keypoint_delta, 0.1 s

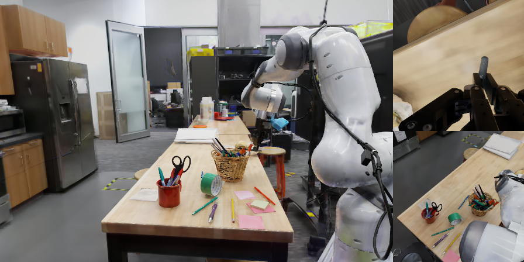R 293 309 1217, -17 97 18, -55 6 -83, 8. Camera 421, 0 18 98, 100 1 0

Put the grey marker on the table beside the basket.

R509573524484501484493498498
